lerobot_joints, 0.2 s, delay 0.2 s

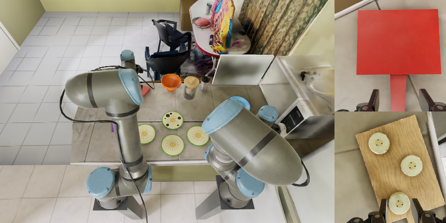R joints 38 -106 155 -146 -96 47, 249 -457 42, -3 -17 -98, -99 17 0, 36. L joints -83 -116 -101 -54 91 30, 610 250 61, 1 0 -100, -40 -92 0, 56. Camera -191 47 997, 57 -2 -82, -1 -100 1
{"right_j1.pos": 37.7, "right_j2.pos": -105.6, "right_j3.pos": 154.7, "right_j4.pos": -145.7, "right_j5.pos": -95.9, "right_j6.pos": 47.2, "right_grip.pos": 41, "left_j1.pos": -83.0, "left_j2.pos": -116.0, "left_j3.pos": -100.9, "left_j4.pos": -53.6, "left_j5.pos": 91.3, "left_j6.pos": 30.2, "left_grip.pos": 64}

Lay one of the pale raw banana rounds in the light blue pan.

{"right_j1.pos": 37.7, "right_j2.pos": -104.3, "right_j3.pos": 155.1, "right_j4.pos": -147.4, "right_j5.pos": -95.8, "right_j6.pos": 47.2, "right_grip.pos": 42, "left_j1.pos": -83.0, "left_j2.pos": -116.0, "left_j3.pos": -100.9, "left_j4.pos": -53.6, "left_j5.pos": 91.3, "left_j6.pos": 30.2, "left_grip.pos": 64}
